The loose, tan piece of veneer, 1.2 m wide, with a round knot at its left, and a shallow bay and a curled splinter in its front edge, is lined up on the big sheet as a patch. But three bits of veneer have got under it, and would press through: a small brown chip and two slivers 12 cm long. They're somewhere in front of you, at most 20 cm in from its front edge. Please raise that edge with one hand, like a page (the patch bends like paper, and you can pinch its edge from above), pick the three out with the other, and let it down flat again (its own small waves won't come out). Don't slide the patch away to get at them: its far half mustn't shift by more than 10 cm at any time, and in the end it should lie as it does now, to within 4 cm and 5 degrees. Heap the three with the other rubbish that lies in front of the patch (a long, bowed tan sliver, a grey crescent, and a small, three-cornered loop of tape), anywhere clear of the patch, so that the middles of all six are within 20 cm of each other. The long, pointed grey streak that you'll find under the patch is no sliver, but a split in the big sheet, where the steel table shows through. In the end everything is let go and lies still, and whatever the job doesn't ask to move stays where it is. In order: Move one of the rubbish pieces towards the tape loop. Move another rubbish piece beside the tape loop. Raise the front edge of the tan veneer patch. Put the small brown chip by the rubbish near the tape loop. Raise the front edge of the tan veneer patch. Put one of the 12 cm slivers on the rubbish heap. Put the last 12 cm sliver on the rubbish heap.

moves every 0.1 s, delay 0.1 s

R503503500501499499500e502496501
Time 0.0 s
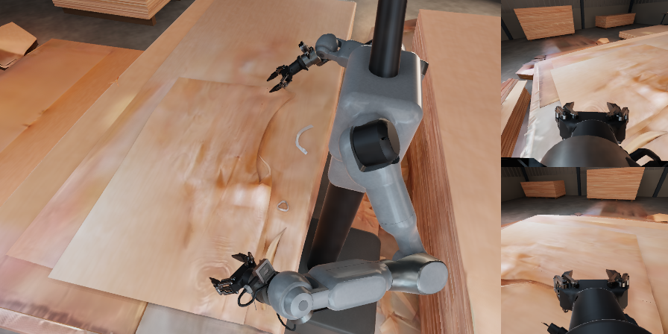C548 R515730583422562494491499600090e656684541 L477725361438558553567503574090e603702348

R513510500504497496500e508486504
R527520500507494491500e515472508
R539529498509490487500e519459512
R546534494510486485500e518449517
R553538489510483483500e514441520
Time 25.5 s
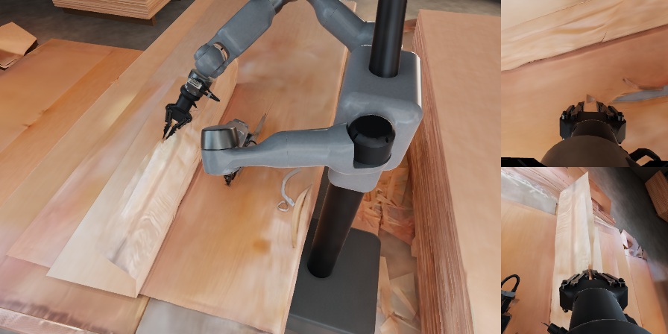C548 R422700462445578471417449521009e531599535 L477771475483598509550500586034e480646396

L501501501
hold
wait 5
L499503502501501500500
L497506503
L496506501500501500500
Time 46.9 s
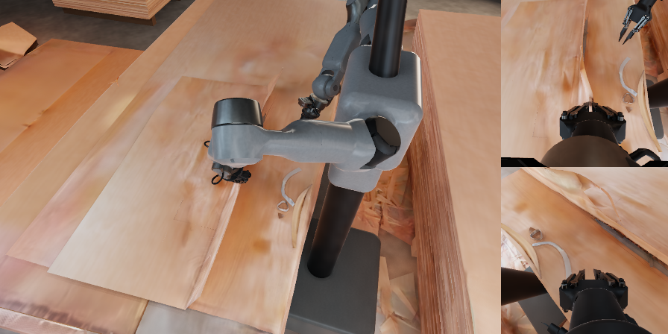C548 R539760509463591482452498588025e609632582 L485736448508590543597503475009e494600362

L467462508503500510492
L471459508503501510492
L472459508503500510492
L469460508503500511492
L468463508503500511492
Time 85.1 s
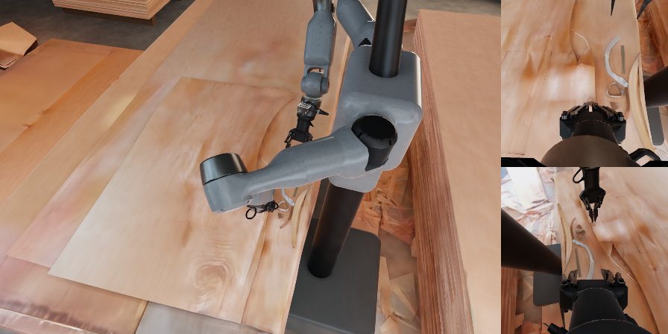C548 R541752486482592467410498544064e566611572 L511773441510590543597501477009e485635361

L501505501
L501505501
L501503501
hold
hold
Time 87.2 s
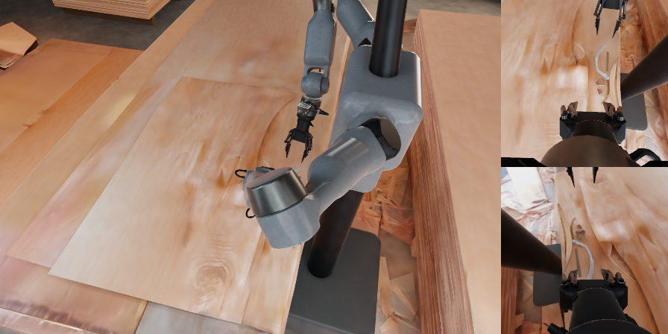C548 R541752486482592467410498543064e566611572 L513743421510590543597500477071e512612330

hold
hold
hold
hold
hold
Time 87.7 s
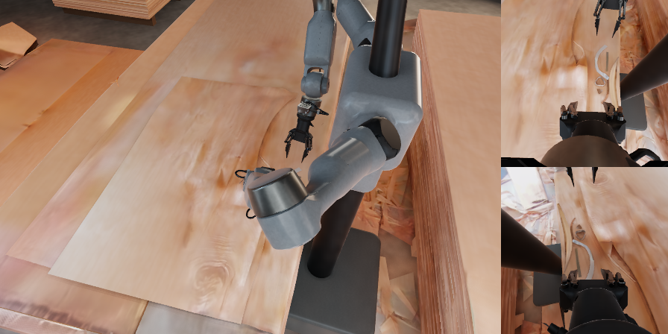C548 R541752486482592467410498544064e566611572 L513742421510590543597500477071e512612330

hold
hold
hold
hold
hold
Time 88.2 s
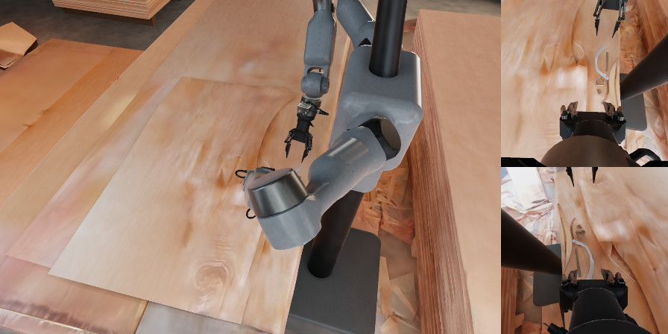C548 R541752486482592467410498544064e566611572 L513742421510590543597500477071e512612330

hold
hold
hold
hold
hold
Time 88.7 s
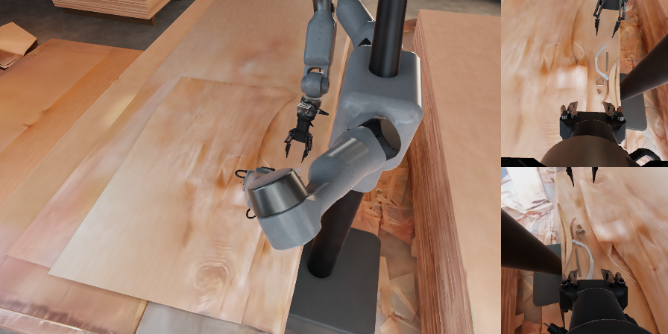C548 R541752486482592467410498544064e566611572 L513742421510590543597500477071e512612330

done
